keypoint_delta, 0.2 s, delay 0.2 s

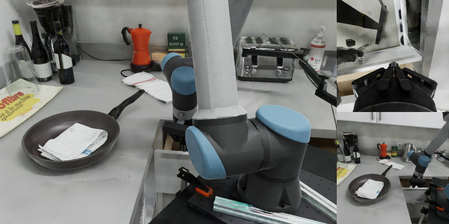R 55 611 855, 3 98 22, -95 -4 32, 1. Camera 613, 0 49 87, 100 0 0

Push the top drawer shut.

R488518472497497517505498512
